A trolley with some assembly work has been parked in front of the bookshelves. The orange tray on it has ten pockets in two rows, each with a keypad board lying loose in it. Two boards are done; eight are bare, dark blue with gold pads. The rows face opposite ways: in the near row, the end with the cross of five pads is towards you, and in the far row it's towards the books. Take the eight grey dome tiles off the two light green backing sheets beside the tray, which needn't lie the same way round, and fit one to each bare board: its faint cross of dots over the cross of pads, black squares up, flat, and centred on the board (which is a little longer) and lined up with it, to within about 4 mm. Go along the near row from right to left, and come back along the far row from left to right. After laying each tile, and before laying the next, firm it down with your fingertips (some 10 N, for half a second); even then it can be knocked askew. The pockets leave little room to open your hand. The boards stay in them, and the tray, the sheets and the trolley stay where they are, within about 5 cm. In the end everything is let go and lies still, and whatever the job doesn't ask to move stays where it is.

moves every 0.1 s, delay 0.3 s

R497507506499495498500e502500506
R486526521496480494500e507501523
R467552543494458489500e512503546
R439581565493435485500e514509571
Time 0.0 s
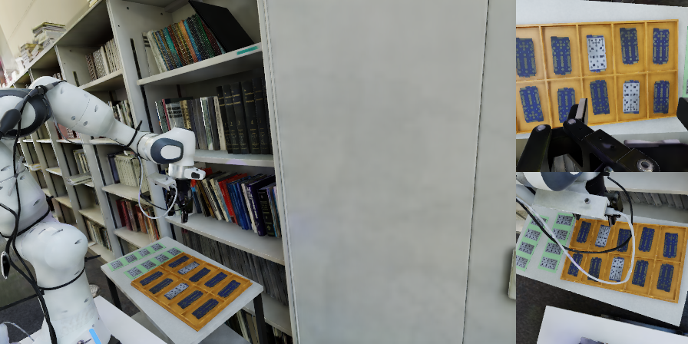C514 R408604490477597492426488567088e353493412

R448568553494447489500e512508561
R422581558495437492500e509515571
R398586555497426496500e503522576
R420565541498442498500e500518558
R395568533499440502500e494523560
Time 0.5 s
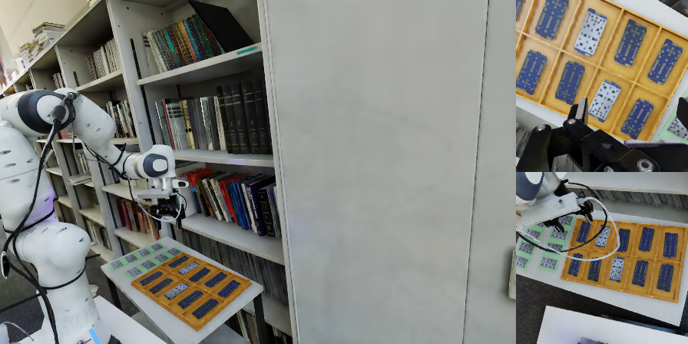C514 R393620505496598480403502526088e355494424

R395561522500442506500e490524553
R410549516500451506500e491521543
R442531510500469505500e495515529
R477515509500484502500
R500504511501492501500
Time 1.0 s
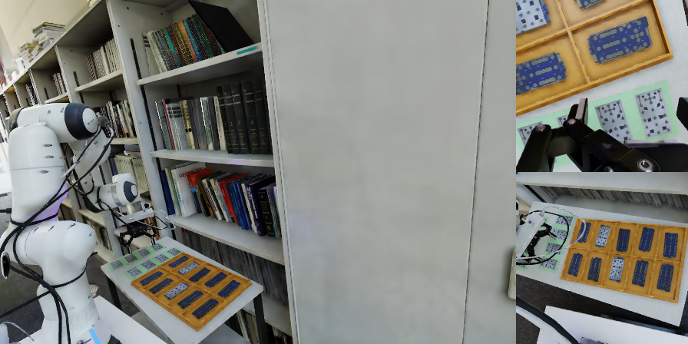C514 R351649518514597483418502444088e353501447

R506499511502496500500
R506499509502497500500
R505499508502497500500
R504500506
R502500503
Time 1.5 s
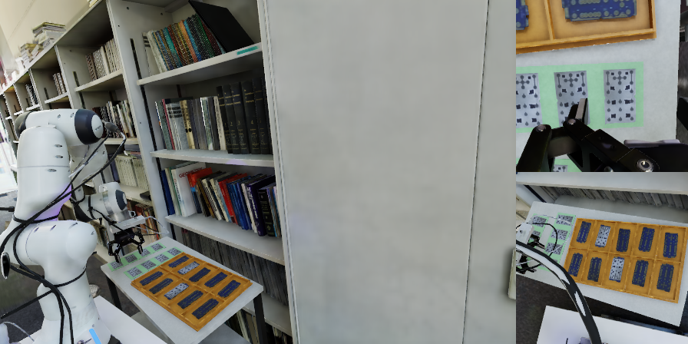C514 R339655519514598484429499430088e352504453

R501501502
hold
hold
hold
hold
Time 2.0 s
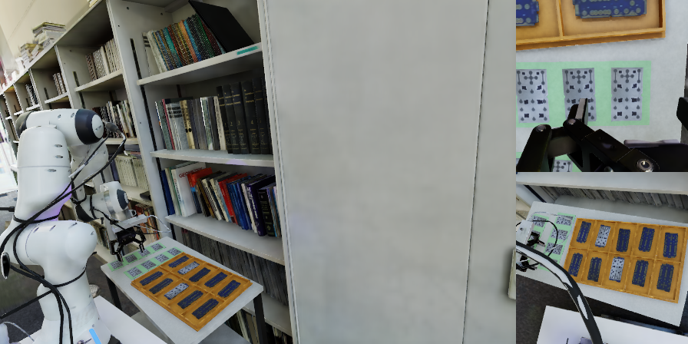C514 R341655521515598487431500428088e352504453

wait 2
R498511499500500500472
R496520498500500500472
R496522497499501500474
R495524497499502500484
R495521499500502499494
R494519501
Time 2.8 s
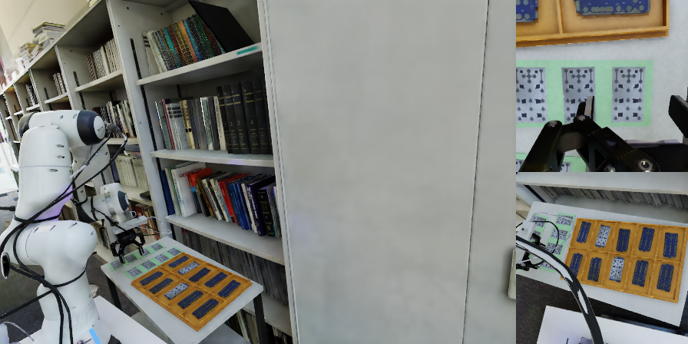C514 R341657521514598487432500427070e353505455

R494516501
R495512500
R496510500
R497509501
R497509501
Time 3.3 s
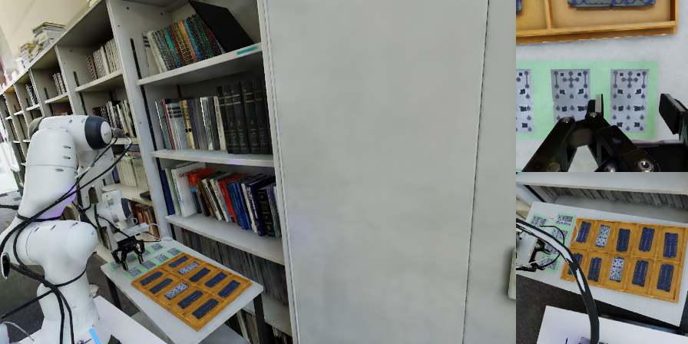C514 R340665520514598486432499426059e353509460

R497507501
R497506500
R497505500
R497503500
R497502500
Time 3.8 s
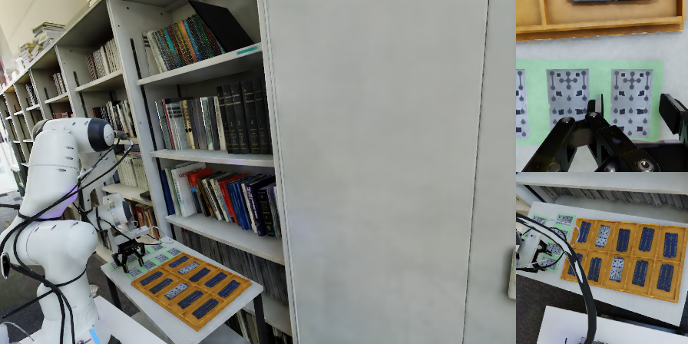C514 R340668520514598486432499426059e354511463

R497501500
R497500500
R497500500
hold
hold
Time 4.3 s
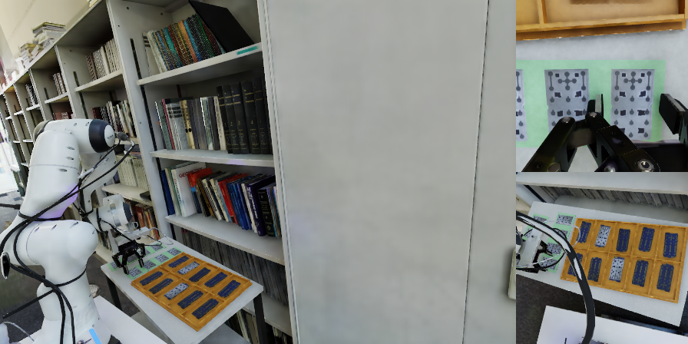C514 R340669520514598486432499427059e353512464

hold
hold
hold
hold
hold
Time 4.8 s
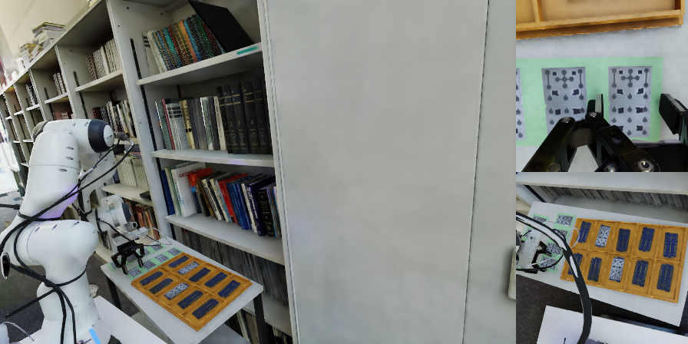C514 R339669520515598486431500428059e353512464

R500501500
R500503500
R500505500
R500507500
R500508500
R500509501
R500509501
R500510501
R500504501
R499498501
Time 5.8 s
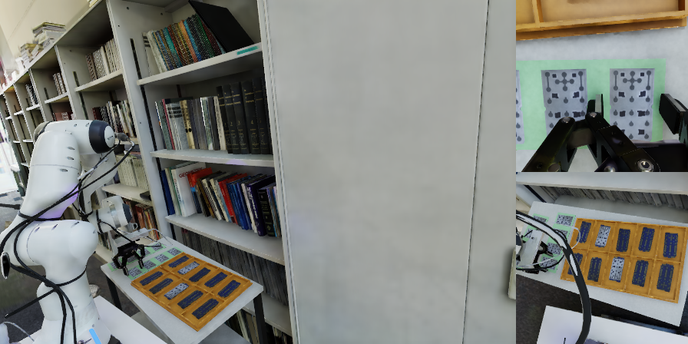C514 R339671520515598486431501427060e353512465

R500498500500501501471
R500498500499501501471
R500499499499501501473
R500501497499501501483
R500501496499501501488
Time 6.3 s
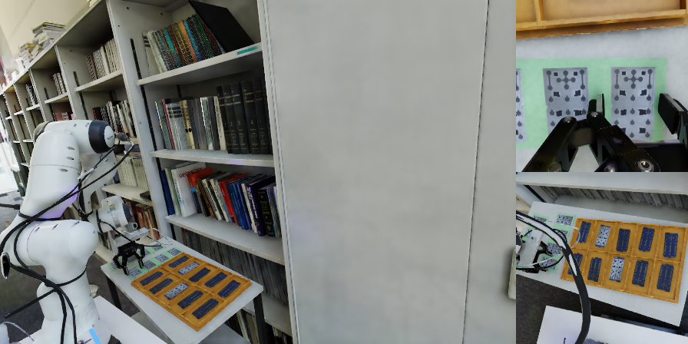C514 R339670521515598487431501427052e353512465

R500501496499501501488
R500501496499501501488
R500501496
R499501496
R499501497
R499501497
R499490497
R499479497
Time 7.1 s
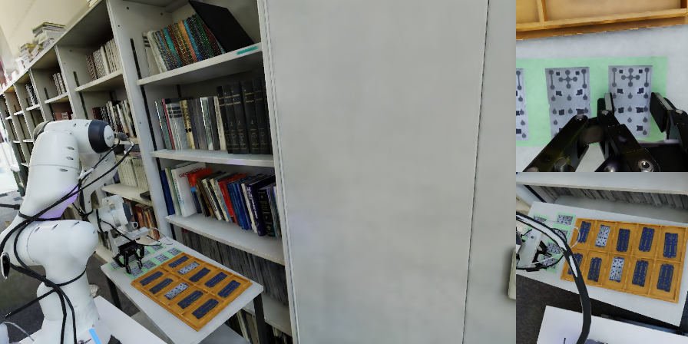C514 R340670521515598487431501428042e353512464

R504470494499504500490
R510462492499508499490
R521461486500511498490
R529464481500513498490
R536471475500514498490
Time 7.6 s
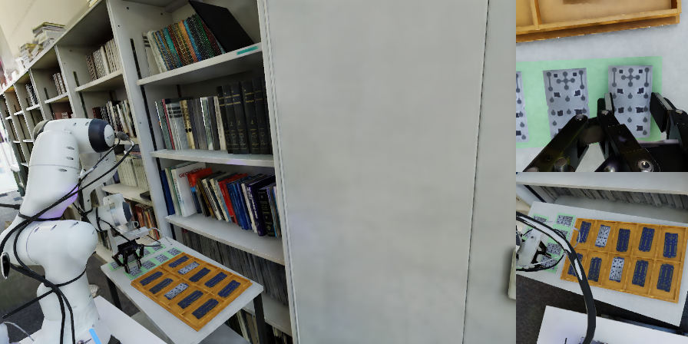C514 R339668520512598485428499431042e354511463

R539477472500514498490
R540482471500514498490
R540485472501514498490
R540487473501515498490
R540488475502515498490
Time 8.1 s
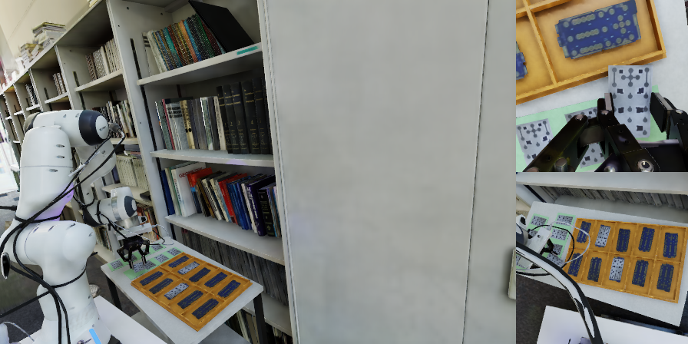C514 R348661514510598483417498444042e356505455

R539489477503515498490
R539489478504515498490
R538489478504515499490
R538489478503516499490
R539489478503515498490
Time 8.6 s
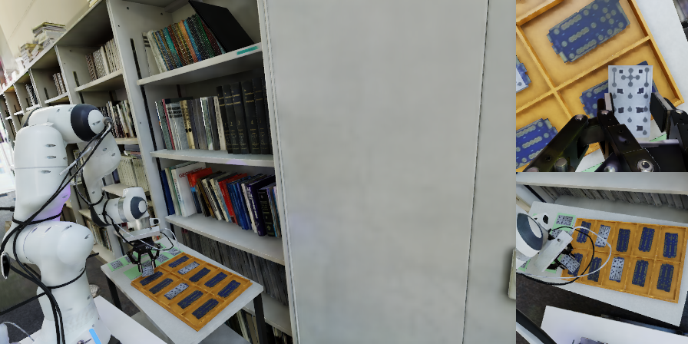C514 R364660502506597478407498464042e359501448

R539489478503515498490
R539490479503515498490
R539490479503515498490
R539490479504515498490
R539491479504515498490
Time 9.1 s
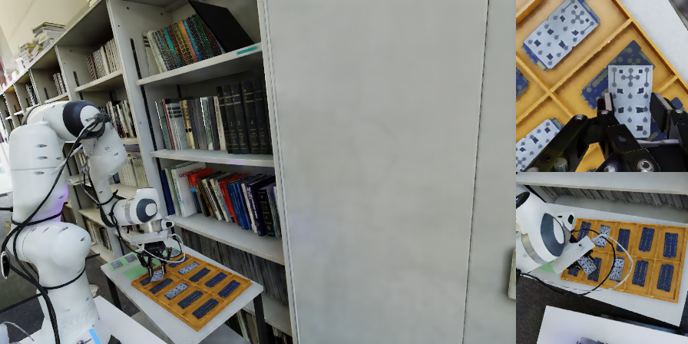C514 R379660492502597477401498485042e362500443

R539491479503515499490
R539491479503514499490
R540490480503514499490
R540491480503514498490
R540491479503514498490
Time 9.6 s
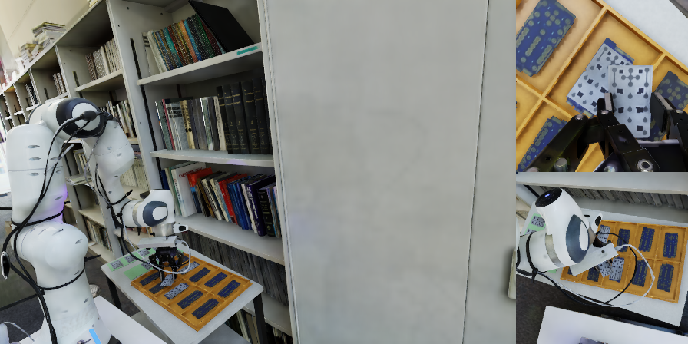C514 R393660482498597477400499506042e366499439

R540491479503514498490
R540491480503514498490
R541492480502514498490
R542492481502515498490
R543493482502515498490
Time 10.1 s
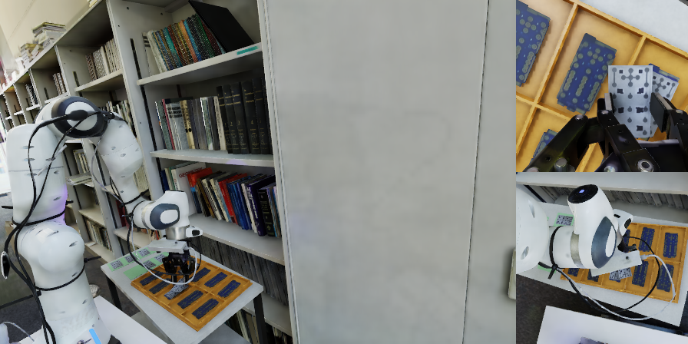C514 R407659471493597478404499527042e370499436

R544494482502514499490
R542496483501513499490
R533498489501509500490
R529500492500508500490
R525501494500507500490
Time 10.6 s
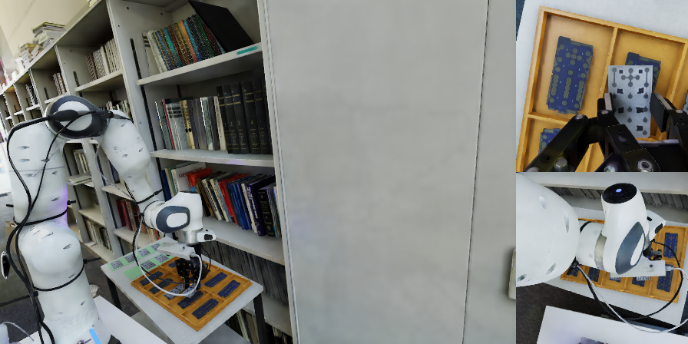C514 R421658462491598482411500546042e374499433

R524501494500507500490
R523500495500506500490
R519499497500504500490
R516499499500503500490
R514499500500503500490
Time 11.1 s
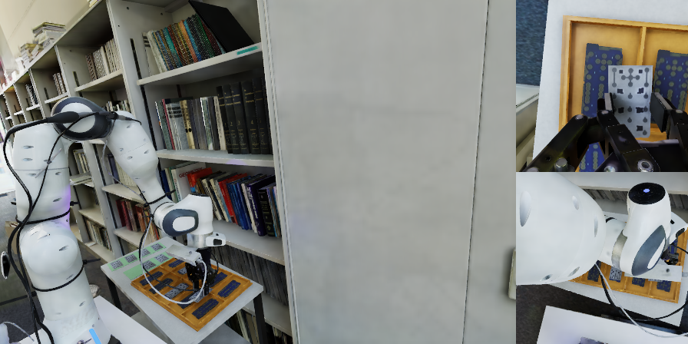C514 R429659456489598484418500557042e378500434

R514500500500504500490
R515500499500505500490
R516501499500505500490
R515500500500504499490
R512499501
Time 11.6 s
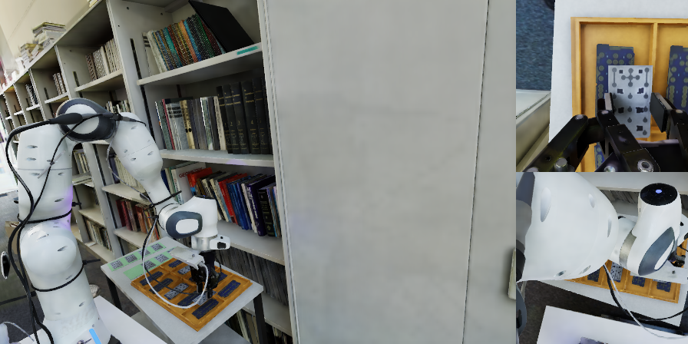C514 R432661454487598484422500562042e381501434

R510497503
R509496504
R509496505
R509496505
R508496504
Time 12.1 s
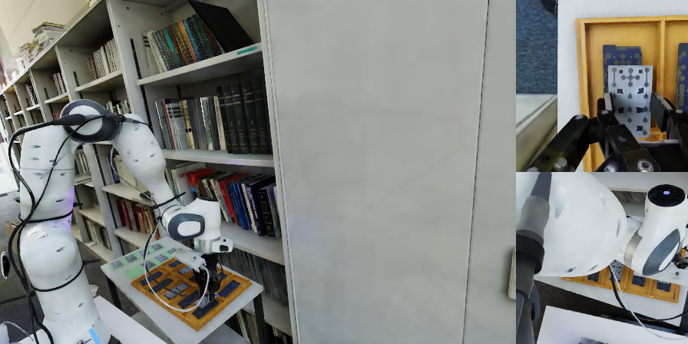C514 R433662453486598484424500565042e383502435

R505498502
R501499501
hold
R498500501
R498500500
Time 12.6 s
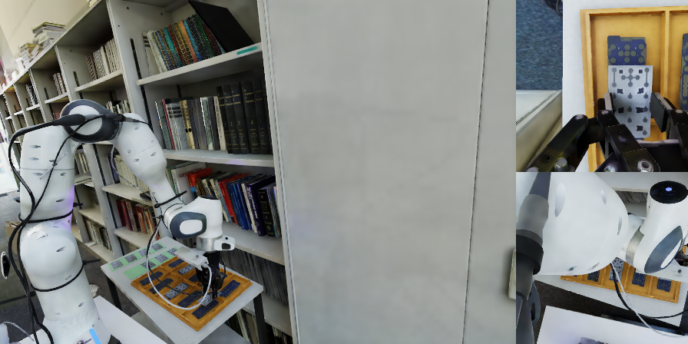C514 R436661454488598485424500566042e383502435

hold
hold
hold
hold
hold
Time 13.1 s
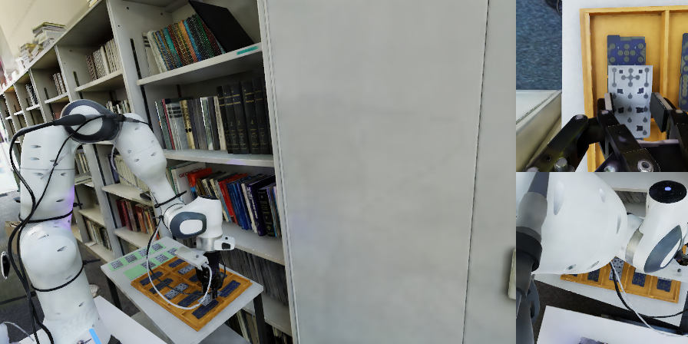C514 R436661454488598485424501565042e383503435

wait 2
R496502496
R492504491
R491504490
R490507489
R492508490
R493509491
R496508494502499497490
R498510495502498497490
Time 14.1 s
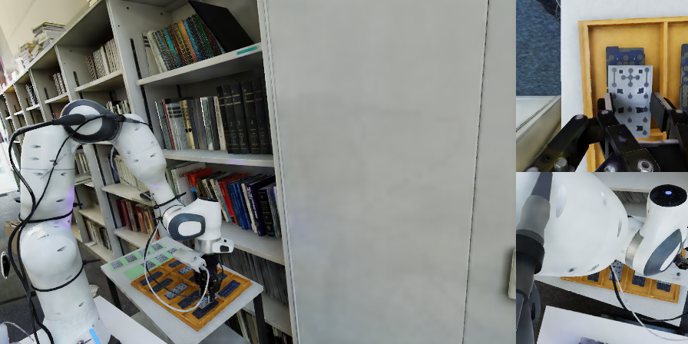C514 R433662452486598484425500566042e383503435

R499511496502498497490
R499511496502499498490
R500510497502499498490
R501510498502498498490
R502508499502498497490
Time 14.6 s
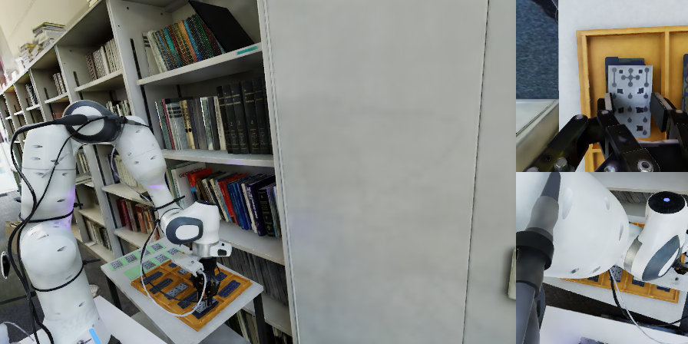C514 R432665450486598483425500566042e384503436

R502506500502498497490
R502504500503498498490
R501503501503498498490
R501503501503498498490
R502503501502498498490
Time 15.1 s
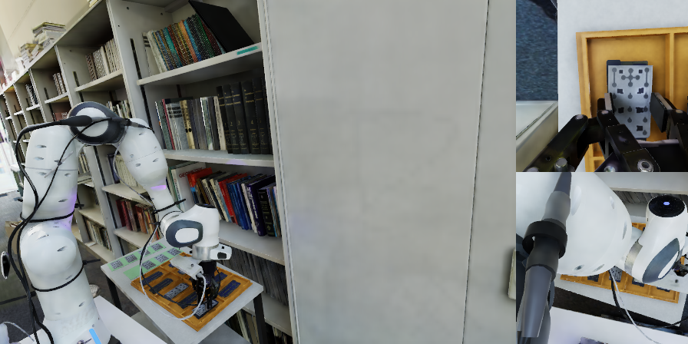C514 R431667449486597483425501567042e385504437

R500502500502498498490
hold
hold
hold
hold
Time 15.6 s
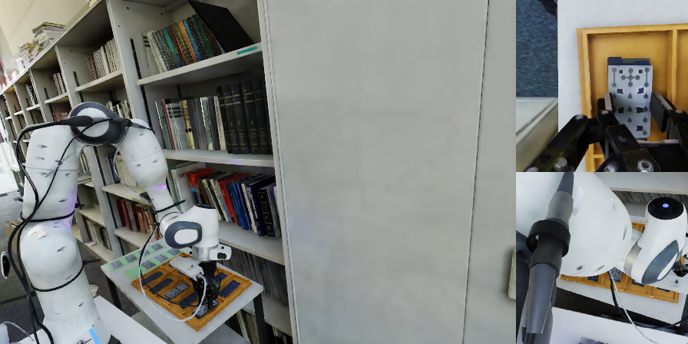C514 R432667450488598484425501566042e385504437

hold
hold
R500499501500500500514
R500499500500500500510
R500499500500500500510
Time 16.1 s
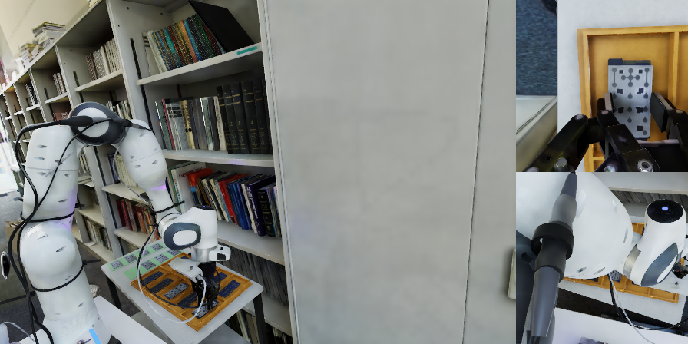C514 R432668449488598485424501565042e385504437

hold
hold
hold
hold
hold
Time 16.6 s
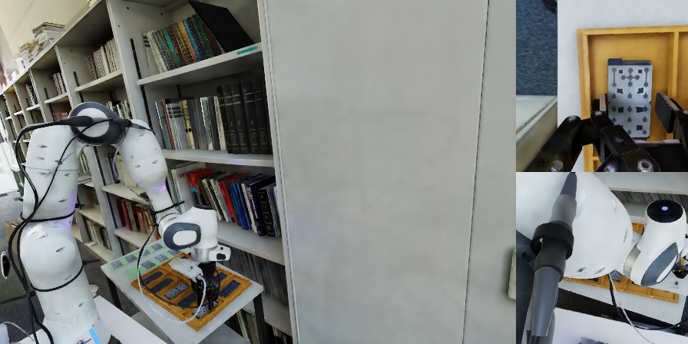C514 R432667450488598485424501565052e385504437

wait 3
R500493500
R500487500
R500485499
R498485498
R497489496498500501471
R496493495498500502471
R496496494498500502474
R497498494497500502484
R497498494497500502494
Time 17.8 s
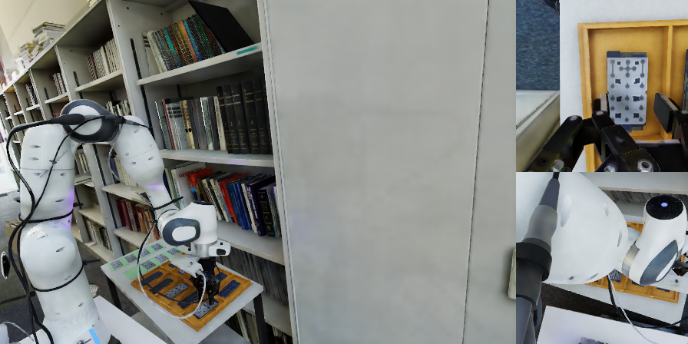C514 R433664451490599487424501565045e383502435

R498498495497500502500
R499498497
hold
hold
R501500502
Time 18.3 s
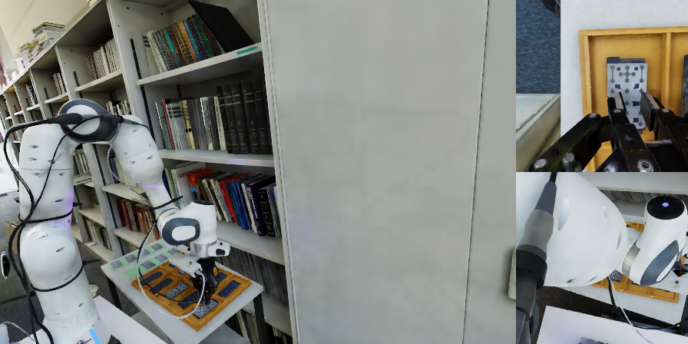C514 R432663450488598486424500565024e382502434

hold
hold
R503506501
R504511501
R504515501
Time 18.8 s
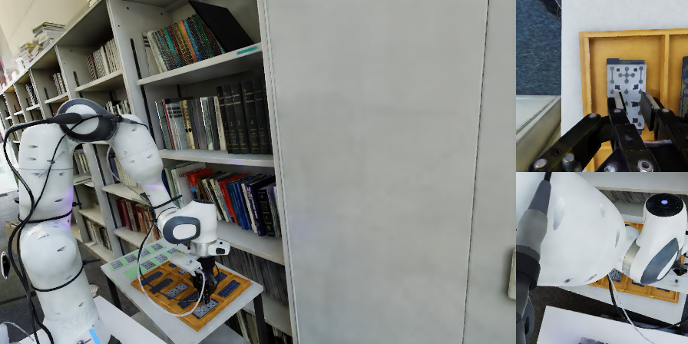C514 R432663450488598484424501565024e382502434

R503519501
R502521500
R501521501
R501520502
R501519503502500498500
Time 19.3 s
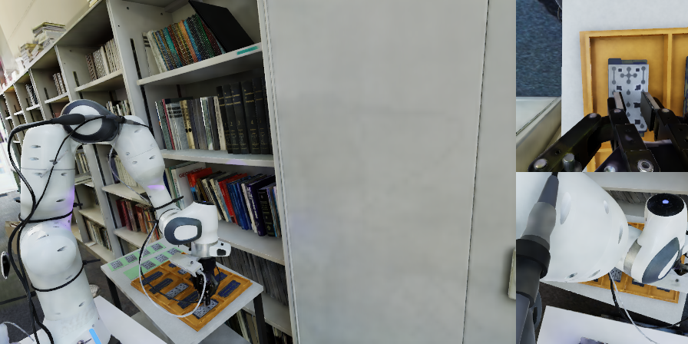C514 R432664449487598483424501565024e383503435

R501518503503500498500
R500519503503500498500
R500520503503500498500
R500520503503500498500
R500520503503500498500
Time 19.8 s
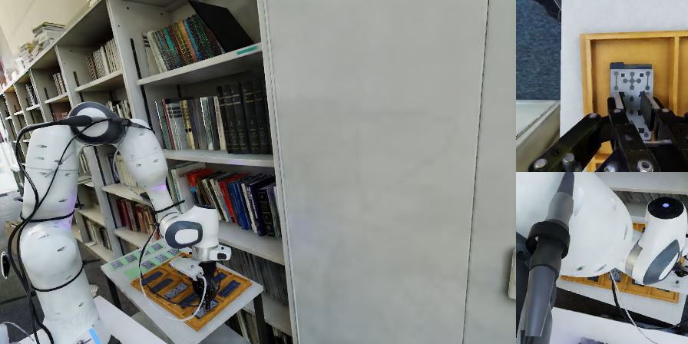C514 R431667448487597482424501565024e385504437

R500520503503500498500
R500520503503500498500
R500520503503500498500
R500520503503500498500
R500520503503500498500
R500520503503500498500
R500520503503500498500
R500520503503500498500
R500520503503500498500
R500520503503500498500
R500520503503500498500
R500520503503500498500
R501507504503500498500
R502494505503500498500
R501487505503500498500
R501481504503500498500
R495477506502495499500
R488476508501490500500
R479480514501486500536
R472483520501485500536
R466489525501484500534
R462493529501484501524
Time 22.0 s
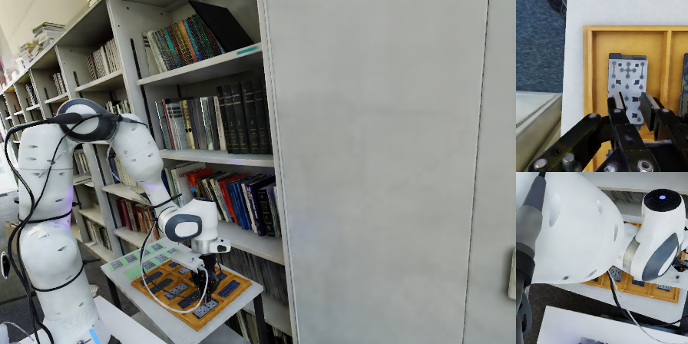C514 R432661451489598483421502561025e381501434

R461496530501483501514
R461498530501483501505
R463499530501484500500
R463499530501484500500
R464499530501484500500
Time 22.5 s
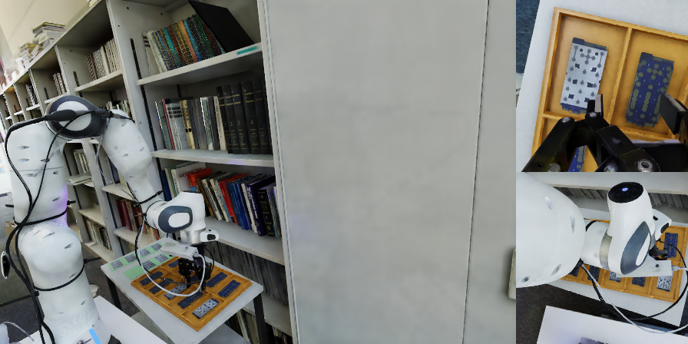C514 R422658462492598481410501543060e374499433

R464499530501484500500
R464499530501484500500
R464500530501484500500
R464500531501484500500
R465500532501484500500
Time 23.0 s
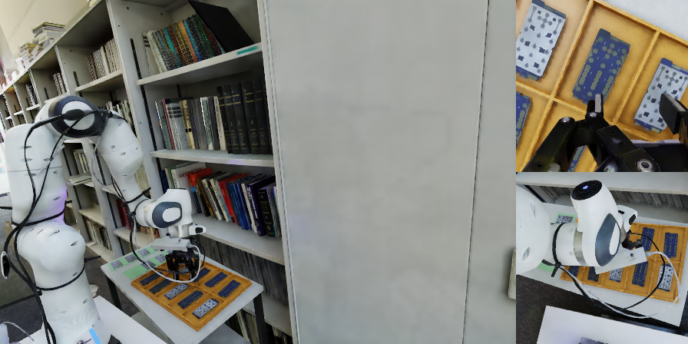C514 R410657473496598480403501525060e369498436

R466499533501483501500
R467500533501483501500
R467501533500483501500
R467502533500483501500
R467504534499483501500
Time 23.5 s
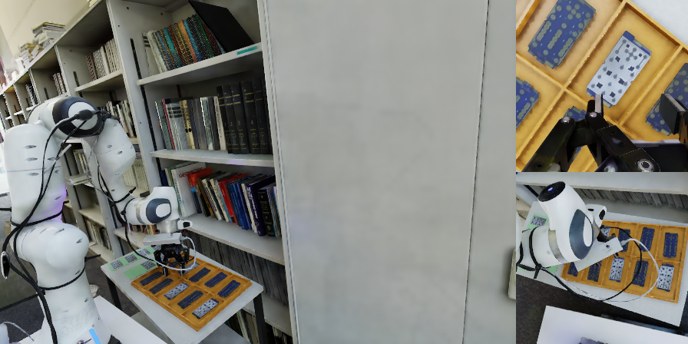C514 R396657486501598480400501503060e365498439

R467505535499483501500
R466507535499483502500
R466507535499483502500
R465508535499483502500
R465508536499482502500
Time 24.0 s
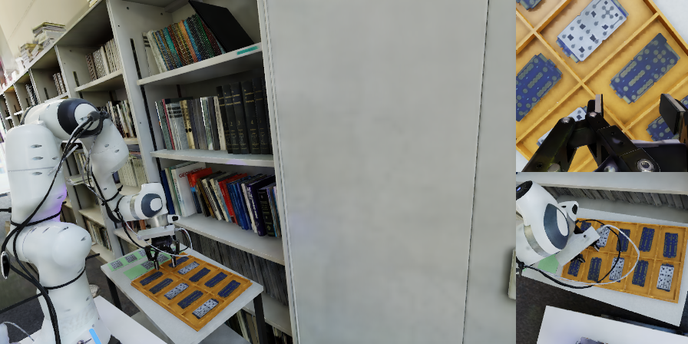C514 R384655498506598481402502482060e361499442

R465508536499482502500
R465508536499482502500
R465508536499481503500
R464509536499481503500
R464511536499481503500
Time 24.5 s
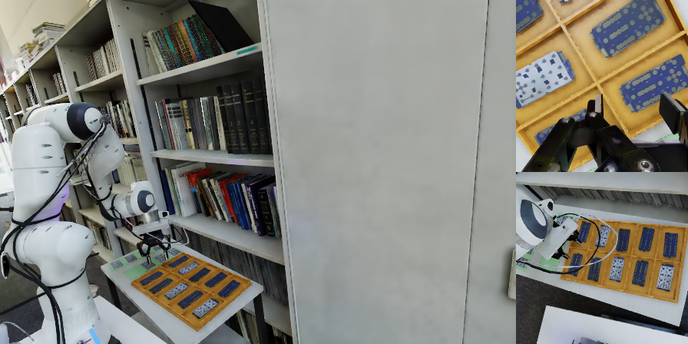C514 R373655510510598482407503463060e359501447

R463513536499481503500
R464519534498481503500
R467522531498482503500
R473523524498486503500
R478525519498487503500
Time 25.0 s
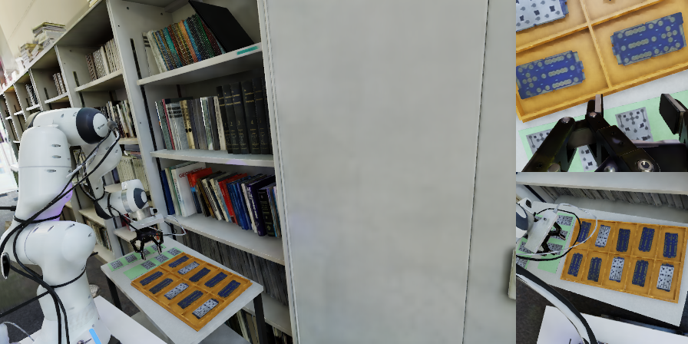C514 R361655522514598485417503444060e357505454

R483526515498488503500
R485525512498489503500
R485523511499490504500
R487520509499492504500
R488519507500494504500
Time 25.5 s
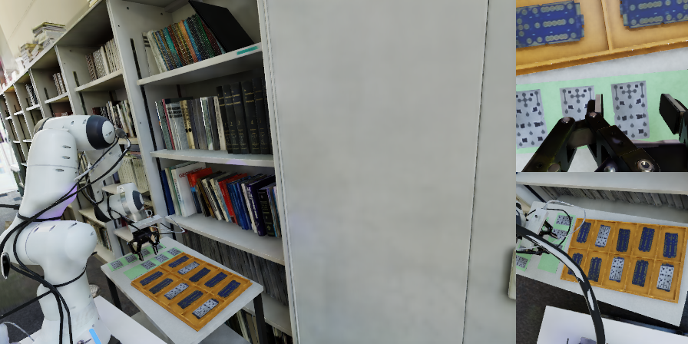C514 R354661530517598486426503433060e356510461

R489518506500495504500
R490518505500496504500
R490518505501496504500
R491517504501496504500
R491516505501497504500
